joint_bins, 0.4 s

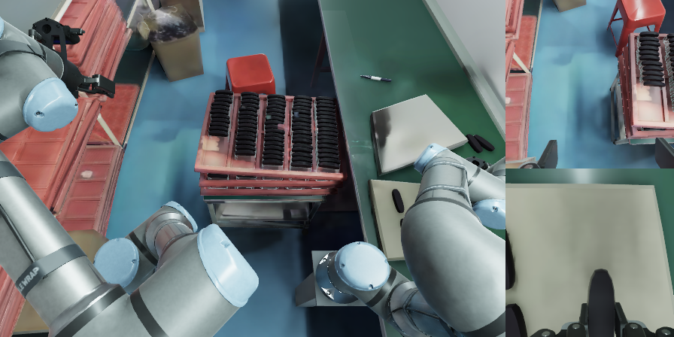R joints -131 -81 -133 -56 90 -36, 182 -635 94, 0 1 -100, -8 -100 -1, 25. L joints -45 -54 -111 -86 71 41, 373 363 404, 45 -1 -89, -1 -100 1, 88. Camera -130 -41 936, 48 1 -88, 1 -100 -1

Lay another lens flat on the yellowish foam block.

133 129 105 150 128 121 0 128 128 128 128 128 128 255
